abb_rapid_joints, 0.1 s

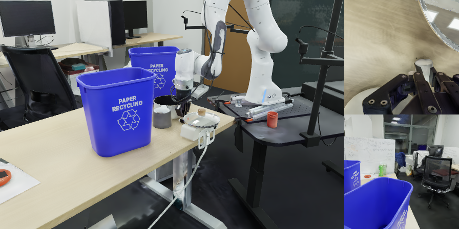R joints 3 25 6 -138 -8 164 60, 482 86 18, 1 0 -100, 70 71 1, 15. Camera 894 1288 593, -26 -88 -40, -96 29 -1
MoveAbsJ [2.5,25.5,6.4,-138.3,-8.1,163.6,59.7], vmax, fine, tool0;
g_MoveTo 15.5;

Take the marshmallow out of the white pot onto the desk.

MoveAbsJ [2.5,25.2,6.4,-138.5,-8.0,163.2,59.6], vmax, fine, tool0;
g_MoveTo 0.3;
